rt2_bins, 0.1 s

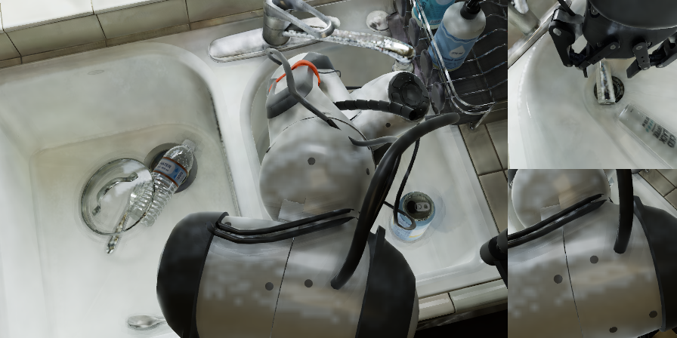R 501 -244 -76, 28 20 -94, -67 -65 -34, 88. Camera 85 -17 1001, 34 -9 -94, -25 -97 0

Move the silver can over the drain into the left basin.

0 128 128 128 128 128 128 0
